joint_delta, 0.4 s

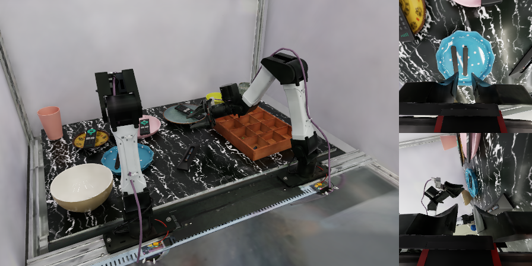R joints 19 110 49 38 -45 79, 367 -28 115, 39 88 -27, -19 -21 -96, 39. L joints -7 96 68 -37 8 13, 359 248 88, 40 -18 -90, -37 -93 3, 31. Camera -633 421 705, 78 -37 -51, -44 -90 0

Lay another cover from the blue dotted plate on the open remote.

R476529497696433567501 L523566565426478523499
